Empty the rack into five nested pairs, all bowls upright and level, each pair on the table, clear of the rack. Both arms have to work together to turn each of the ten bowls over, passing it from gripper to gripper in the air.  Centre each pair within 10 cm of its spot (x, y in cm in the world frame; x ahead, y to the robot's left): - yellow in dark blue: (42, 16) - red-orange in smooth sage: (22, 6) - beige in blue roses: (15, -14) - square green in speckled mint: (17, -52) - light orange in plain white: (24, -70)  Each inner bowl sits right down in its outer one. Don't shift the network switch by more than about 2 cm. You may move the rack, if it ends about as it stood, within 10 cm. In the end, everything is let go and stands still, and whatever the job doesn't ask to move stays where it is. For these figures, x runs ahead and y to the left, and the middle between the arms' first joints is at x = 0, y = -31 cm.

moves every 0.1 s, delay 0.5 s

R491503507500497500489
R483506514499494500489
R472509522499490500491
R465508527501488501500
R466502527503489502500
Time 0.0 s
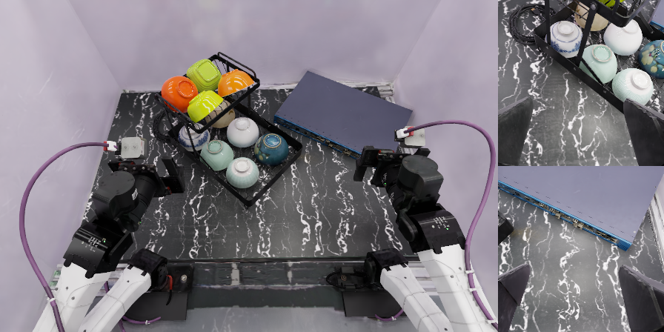C559 R581652345507534594600501492090 L443644337509527596599485495091

R464498527505488502500
R462495528506489503500
R459496530507488503500
R469492523507491503500
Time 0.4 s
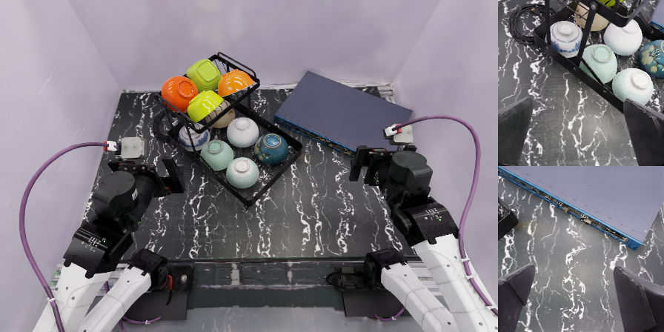C559 R576656348501539592600499499080 L443644337509527596599485495091

R469491522508491503500
R467490522508490504500
R459493526508488504500
R468493521507491503500
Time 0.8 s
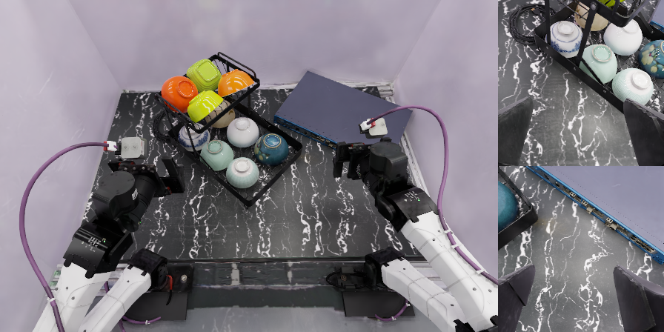C559 R565662355491543590599499511080 L443644337509527596599485495091

R467490522508491503500
R464485523510490504500
R457489527509488504500
R465486523509490504500
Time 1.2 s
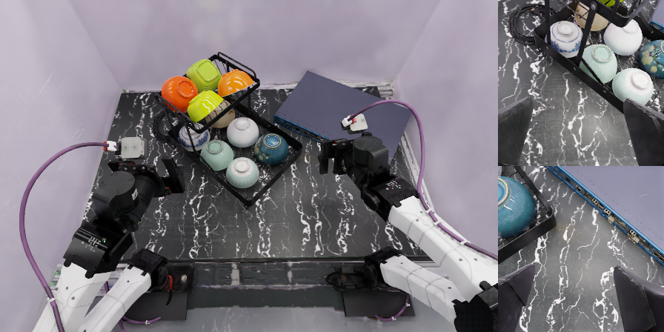C559 R556666360482544588598500520080 L443644337509527596599485495091

R464481525510490505500
R461477527512490506500
R454481531511488506500
R462481524510491505500
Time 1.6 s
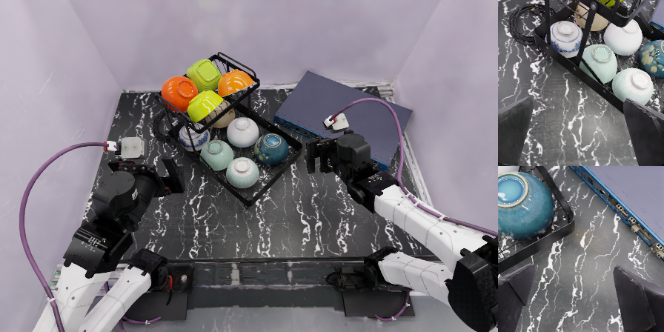C559 R547673364475546585596500529080 L443644337509527596599485495091

R465481523510491505500
R468478523511492506500
R467479525511492506500
R469482522510492505500
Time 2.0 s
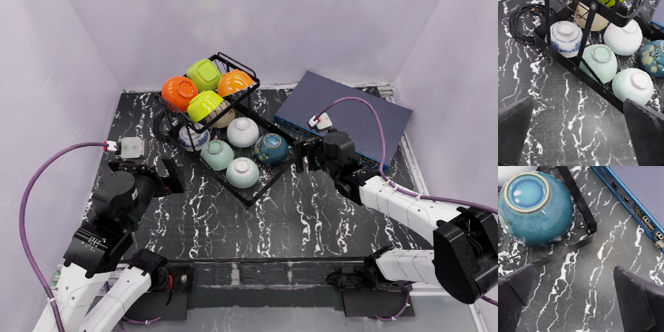C559 R538677369467547582593500538080 L443644337509527596599485495091

R474479518510494505500
R477476517510494505500
R479475517510495505500
R481476517509495505500
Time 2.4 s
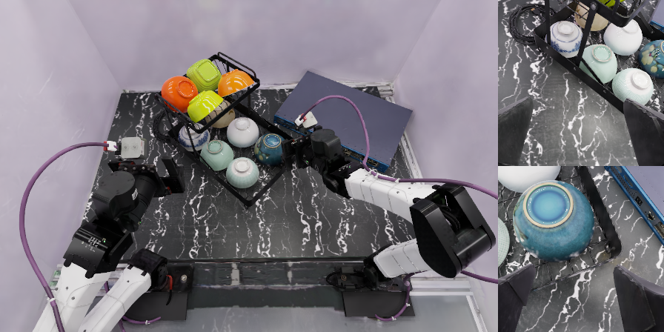C559 R530681373460546579589501545080 L443644337509527596599485495091

R482478516508496505500
R482479515508496504500
R482479515508496504500
R482479515508496504500
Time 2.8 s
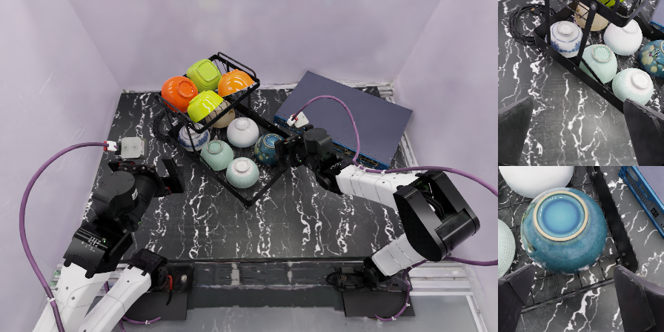C559 R525684375456545577587501549080 L443644337509527596599485495091

R485478513508497504500
R487476512508497504500
R488475510508498504500
R489475510508498504500
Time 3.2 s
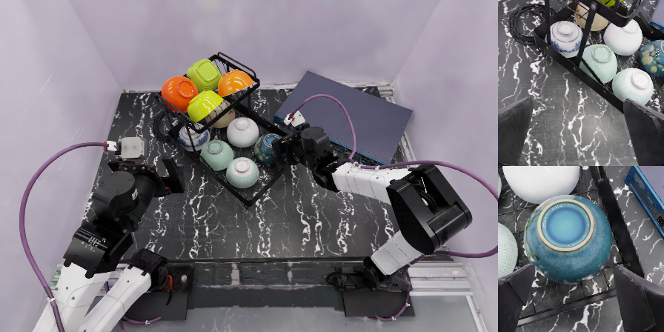C559 R522685377453544576586501552080 L443644337509527596599485495091

R489475510508499504500
R490476510507499504500
R491478509507499504500
R495485506505499503500
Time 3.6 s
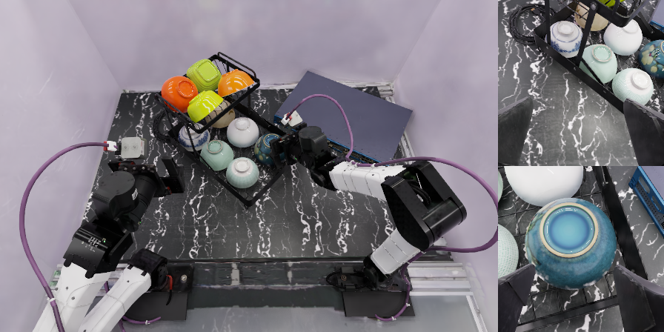C559 R521686378452544576585501553080 L443644337509527596599485495091

R498494502
hold
hold
hold
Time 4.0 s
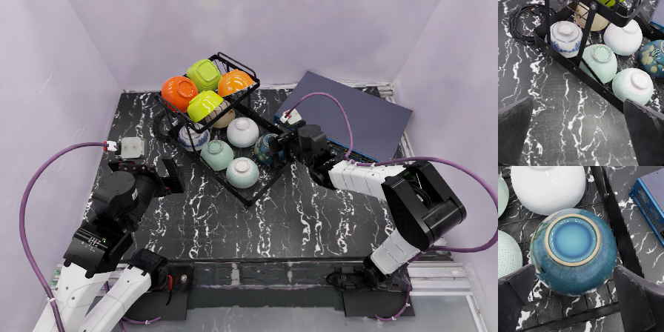C559 R519682380450540577584501554080 L443644337509527596599485495091

R501502499
R501502499
R501502500
R501502500
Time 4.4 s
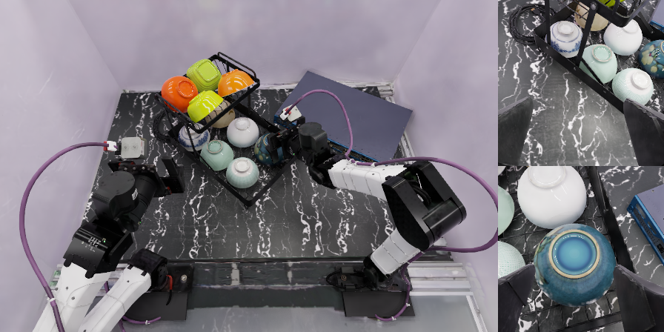C559 R518679381449536578584500555080 L443644337509527596599485495091

R502502500
R501501500
R501501499
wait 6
R497503505499500500495 L503500502500501500460
R494505510500500501495 L505500503501502500460
R490509515500500502500 L508500505501502500460
R487512518501500503500 L510499507502503499477
R488509517502500504500 L514498508503504499482
R489503515503500504500 L515498510504504499492
R491497512503501504500 L518497510505505498500
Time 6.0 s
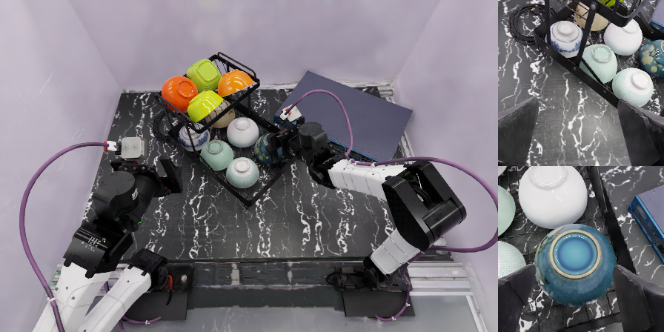C559 R518679381449536578584501555077 L443644337509527596599485495066

R493497509502501504500 L519496510506505498500
R496498506502501503500 L520494510507505498500
R497498506501501503500 L522493509507506498500
R497498505501501502493 L522492507508506497500
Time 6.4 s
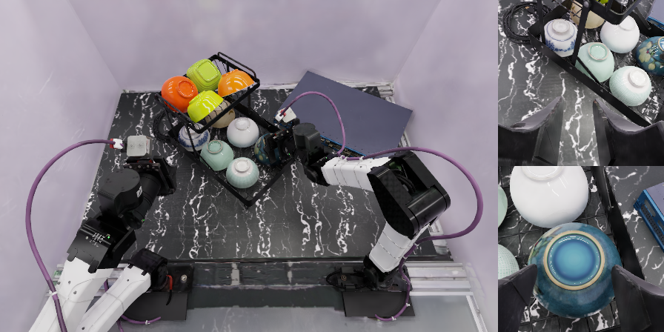C559 R515686384449538577583501555075 L446645338512528595599486492030

R497498504501501502493 L521492505508506497500
R497499504501501502490 L520492503509507497500
R498501503500501502494 L519491502509507498500
R499501503499501501487 L519491500509507498500
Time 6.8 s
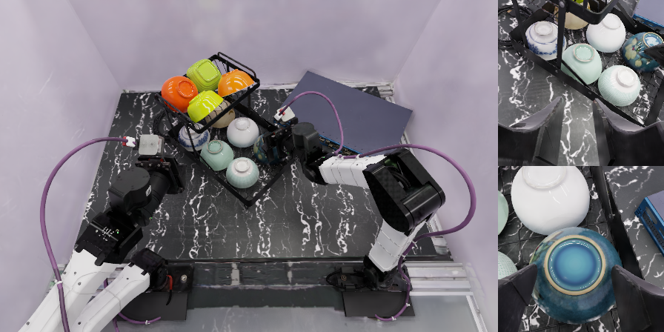C559 R514685386448536577583501556075 L451647340518527595598485485030

R500502501499501501489 L520491498509508498500
R501503499499500500478 L520491497508508498500
R501505498498500499484 L518491497508507498500
R501499498498500499484 L518490496509507497500
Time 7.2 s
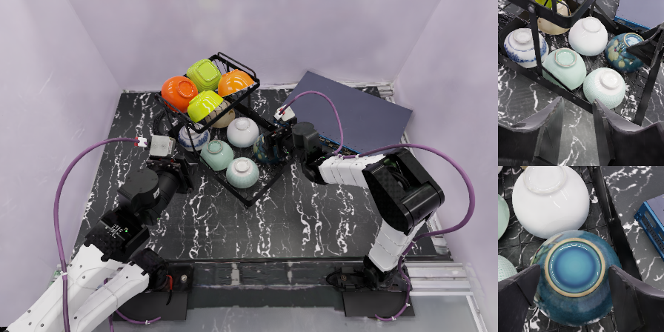C559 R514684386447534578583502555068 L459647341527522594596484476030

R501493498498500499485 L518492495509507497500
R502486498 L517493494508507497500
R502479498 L516490494509507497500
R501471495497500505490 L515488493509507497500
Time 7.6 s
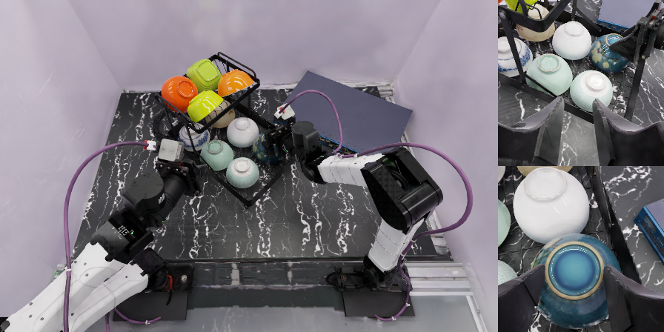C559 R513684387447533578583502555059 L465647340536517592593485467030

R501462492495500511490 L515488492509507497500
R500452488493501519490 L516489491509507496500
R497441488492501525490 L516489491509507496500
R495434487492501528490 L515490491509507496500
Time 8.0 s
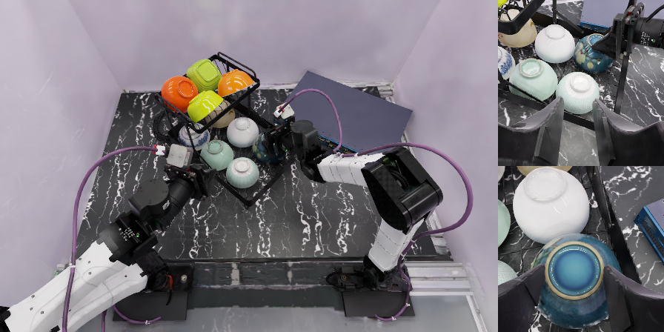C559 R513684388448535578583503555059 L472648338544513589589485458030

R493429486493501530490 L514489491509507496500
R490429482494501531490 L514489490509507496500
R490431479493501532490 L514489489509507496500
R490436475492500531490 L515489488509508496500
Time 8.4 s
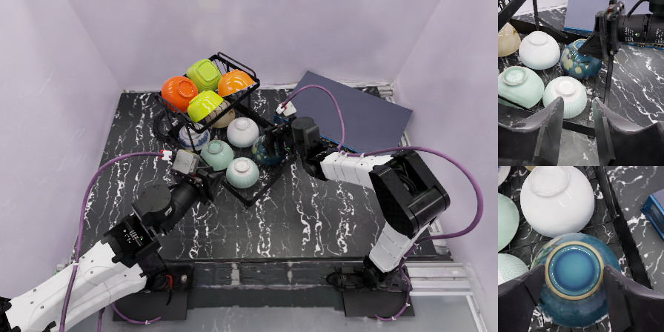C559 R513682384447540575584513553059 L477647335552508585585486450030

R492442471491500531490 L514489488509507496500
R493449467490499530490 L514489488509507496500
R494456464488499529490 L514489488509507496500
R493461462488498529490 L514490488508507496500
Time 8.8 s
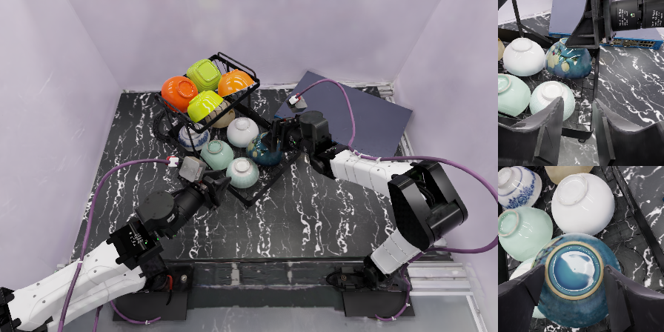C559 R512672380441537572580539546059 L482647332558503581581487442030

R494463462488498529490 L514491488508507496500
R494464461488498529490 L513492488508507496500
R492461461489498530490 L512492488508507496500
R493461472495498525490 L507491492506505496500
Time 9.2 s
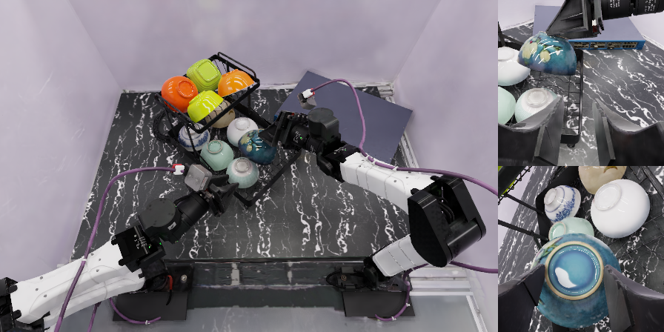C559 R510660373435530570568563537059 L487647328565498576575489435030

R495460475497498524490 L507490492506504497500
R496461478498498522490 L506491492505504497500
R497464477498498521490 L507493492505505498500
R497465479501498518490 L504496495504503498500
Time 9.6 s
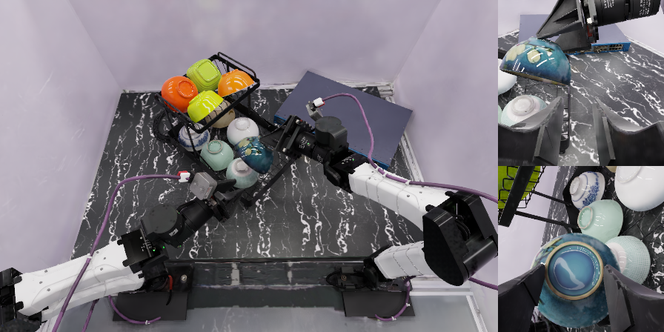C559 R509658364430528566553582521059 L492647325570493571570491429030

R498466481502498517490 L503496496504503498500
R499467483503498515490 L503496495504503498500
R500469484503498515490 L504495494503503498500
R500469484503498514490 L504495494503503498500
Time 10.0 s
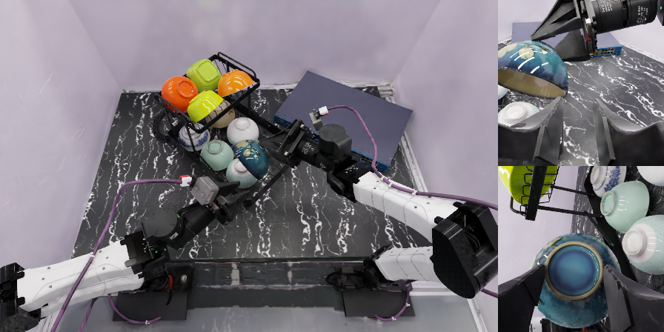C559 R508654358427524564539591510059 L494645323573489567567492426030

R500469484504498514490 L504495494503503499500
R499469483504498514490 L503496496503502499500
R500470486505498512490 L502496496503502499500
R500471489506499510490 L502496497503502499500
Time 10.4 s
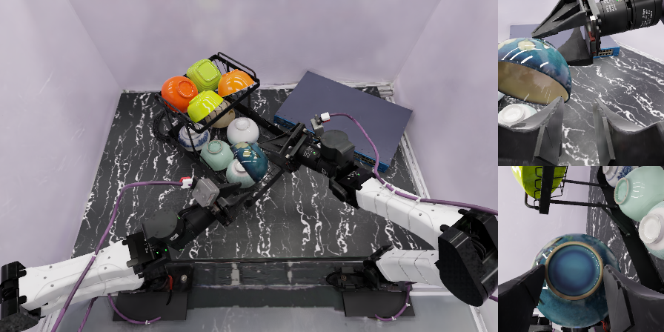C559 R507652354425521563530595504059 L494646322574488566566493425030

R501473492507499509490 L501496498503501498500
R502474493508499508490 L501496498503501499500
R502475493508499507490 L501497498
R502475493508499507490 L500496498
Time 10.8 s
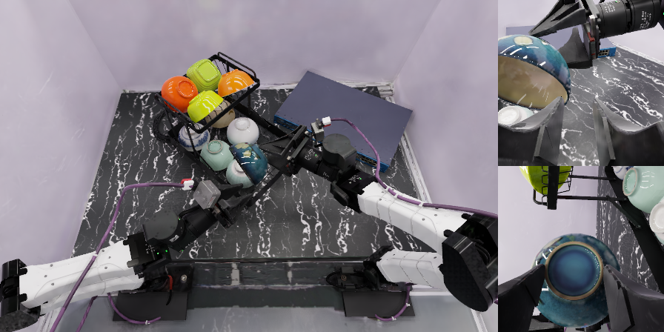C559 R506651351424519562524597499059 L496645321575487565565494424030

R501477494508499506490 L500497498
R500482496507499505490 L500499499
R499491498504499503490
hold
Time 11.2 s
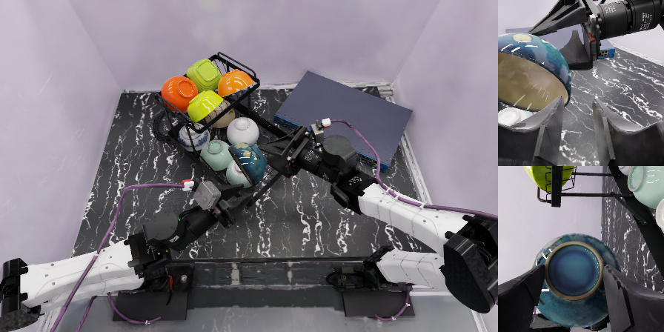C559 R506650350423518561521598498059 L496645321575486564564494424030

hold
R500503501
R500503501
R500503501
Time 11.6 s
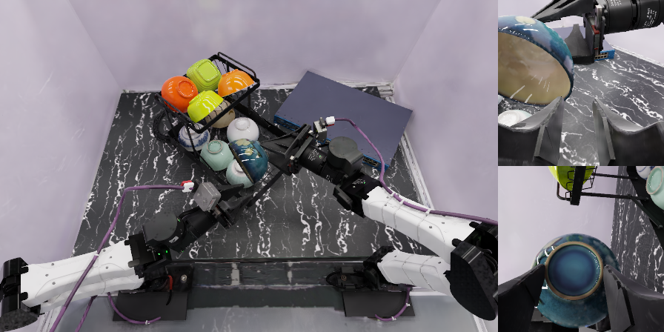C559 R507644349422509562515599505059 L496645320576485564564495423030

R500503501
R500503501
R500503501
R500503501
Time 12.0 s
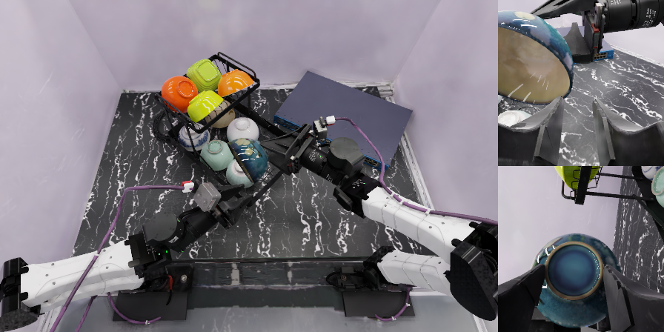C559 R506643349422507562514599506059 L496645320576485563563495423030

R500503501
R500503501
R500503501
R500503501
R500503501
R500503501
R500502501
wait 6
L503500506
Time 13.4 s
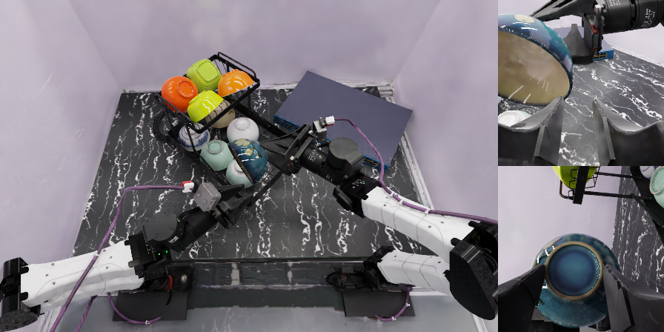C559 R506644349422508562515599506059 L496645320576485563563496423030

L507501513500501499500
L511499517
L515496519
L517489513501503496500
L515480510502503493500
L511473507503502492494
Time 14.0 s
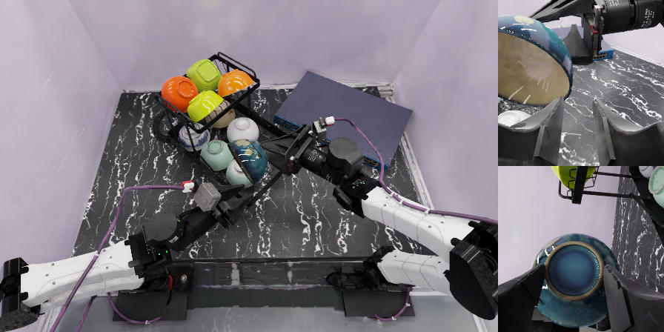C559 R506644349422509562515599505059 L496645321576485563563496423030

L508468505504501490494
R498498498 L507468502504502491495
R498498497 L507468500504502491500
R498498497 L506468500504502491500
